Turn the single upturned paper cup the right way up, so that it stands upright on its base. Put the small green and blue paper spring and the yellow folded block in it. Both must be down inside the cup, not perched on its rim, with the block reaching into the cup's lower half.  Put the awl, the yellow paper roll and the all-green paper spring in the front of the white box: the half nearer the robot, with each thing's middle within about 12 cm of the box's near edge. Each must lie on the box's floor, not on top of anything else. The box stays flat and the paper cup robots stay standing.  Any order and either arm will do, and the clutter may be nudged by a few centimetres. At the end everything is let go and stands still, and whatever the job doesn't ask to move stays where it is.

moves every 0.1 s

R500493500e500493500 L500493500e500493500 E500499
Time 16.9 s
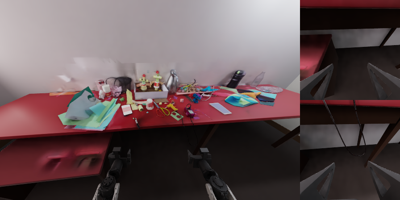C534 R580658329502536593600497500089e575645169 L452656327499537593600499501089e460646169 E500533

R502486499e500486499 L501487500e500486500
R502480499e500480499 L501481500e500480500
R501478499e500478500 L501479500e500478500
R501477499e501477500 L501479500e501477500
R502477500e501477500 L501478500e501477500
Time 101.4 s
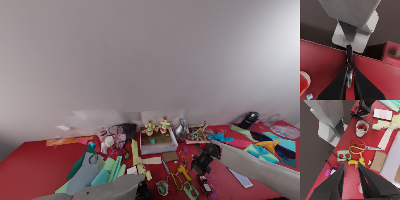C533 R573676300459586470442500581034e664597238 L498722266516591462407501463012e399628246 E500533

L500499500500500500495
L500499500500500500495
L503487499500500500506
L506476497
L506454498
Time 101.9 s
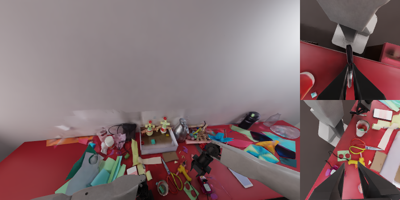C533 R573676300459586470442500581034e664597238 L499719265515591462407500464012e398627246 E500533

L502438503
L501438525501495500500e487485506
L502446544502491500500e494488510
L504471559501487500500
L506488564500485499500
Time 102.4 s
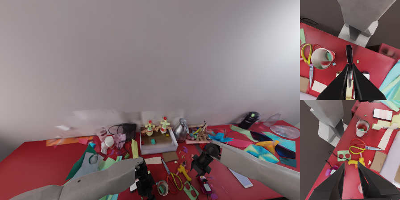C533 R573676300459586470442500581034e664597238 L500693281521591464413501451012e395622251 E500533

L506498570500484500500
L507498571501484501500
L509497573501484500500
L510497572501485499500
L509498572500485500500e531508522
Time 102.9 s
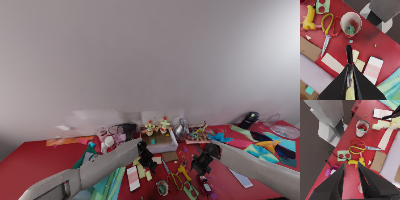C533 R573676300459586470442500581034e664597238 L502694317529591472430500429012e406624262 E500533

L508497571500484500500e534507523
L511498569500484499500
L511498569500485500500
L510501571500484500500
L511501573501484499500
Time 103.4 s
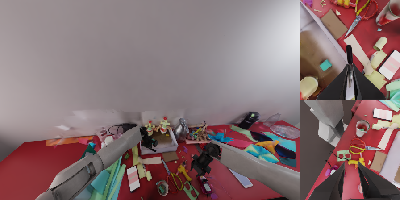C533 R573676300459586470442500581034e664597238 L504695352535592481453500412012e423626275 E500533

L510523555501488499500
L508544536500492499500
L506551513499497500500
L504549498
L505532496
